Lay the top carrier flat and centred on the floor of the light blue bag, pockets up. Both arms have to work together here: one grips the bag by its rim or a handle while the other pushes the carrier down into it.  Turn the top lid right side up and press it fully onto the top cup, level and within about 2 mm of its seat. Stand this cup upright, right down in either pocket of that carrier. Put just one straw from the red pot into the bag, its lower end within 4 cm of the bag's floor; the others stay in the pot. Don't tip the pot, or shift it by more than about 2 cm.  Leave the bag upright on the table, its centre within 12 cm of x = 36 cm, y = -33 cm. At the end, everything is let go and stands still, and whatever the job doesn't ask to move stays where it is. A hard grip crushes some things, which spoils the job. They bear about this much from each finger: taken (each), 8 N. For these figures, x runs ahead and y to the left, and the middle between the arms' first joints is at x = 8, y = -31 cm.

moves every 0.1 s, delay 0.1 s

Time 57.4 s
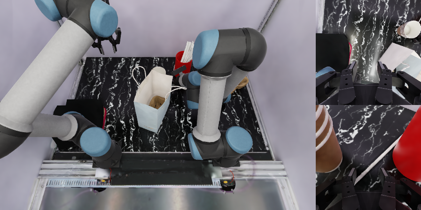C559 R527733430467578552584500554045 L451632393500600499598500522040

R539503502499514500500
R500500500500500500500
R500500500
R489500498
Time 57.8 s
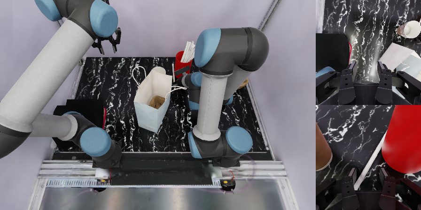C559 R531733430469578554587500550045 L451632393500600499598500522040

R488500497
R491500498
R494500498
R497500498
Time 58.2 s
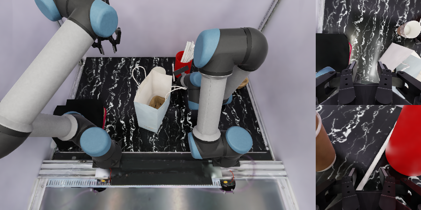C559 R529733430468578554586500552045 L451632393500600499598500522040

R498501499
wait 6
R500495499
R500490499500501500500
R498490491500509500479
R497490482499516500479
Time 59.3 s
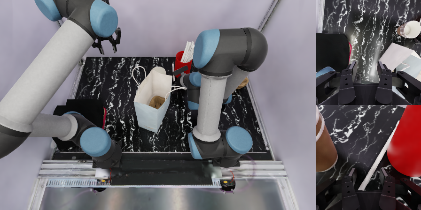C559 R528732429468578553586500551045 L451632393500600499598500522040

R496493477499521500479
R495496475499523500490
R496499480500518500490
R497501485501513500500
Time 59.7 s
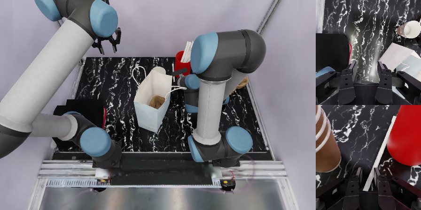C559 R527731424478579557593500536024 L451632393500600499598500522040

R499503491501508500500
R500506495501504500500
R501507497
R501508499
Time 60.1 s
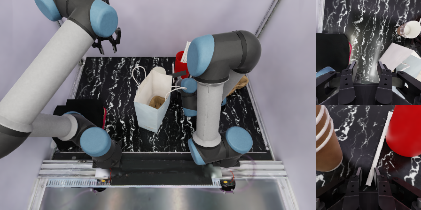C559 R527732422481579559595500530024 L451632393500600499598500522040

R501506499
R500500500
hold
R500499499
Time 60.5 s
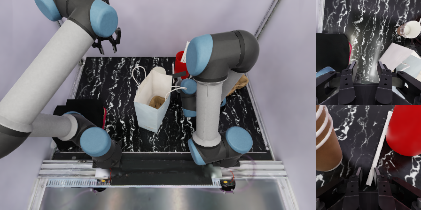C559 R527733422481578559595500530024 L451632393500600499598500522040

hold
R502499500
R503499502
R504499503
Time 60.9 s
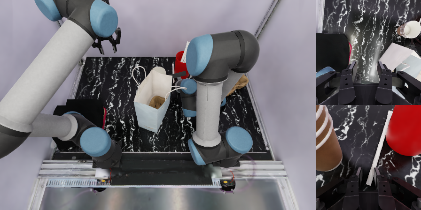C559 R527733422481579559595500530024 L451632393500600499598500522040

R505499504
R505500503
R504500503
R503500502
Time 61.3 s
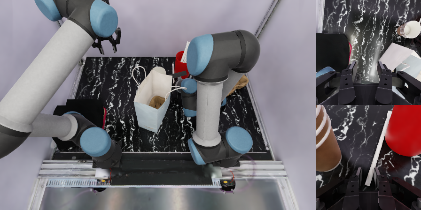C559 R527733423481579559595500530024 L451632393500600499598500522040

R502500502
R502500501500500500482
R502500501500500500482
R502500501500500500482
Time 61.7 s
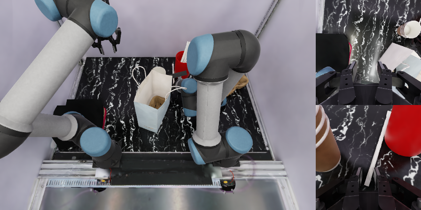C559 R527733423481579559595500530024 L451632393500600499598500522040

R502500501
R502498499500500500493
R502498499
R502498499
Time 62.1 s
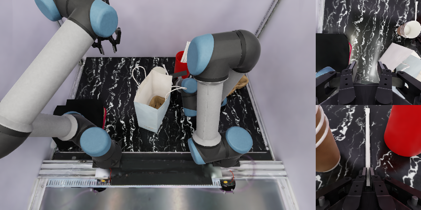C559 R528733423481579559595500530006 L451632393500600499598500522040

R501498499
R501498499
R501498499
R501498499
R501498499
R500498500
hold
R500494500
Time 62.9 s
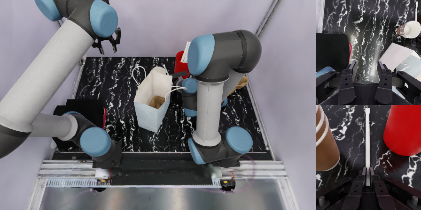C559 R528732423481579559595500530006 L451632393500600499598500522040

R500489500
R502479501499497499500
R504470502498494499500
R508456504495488498500
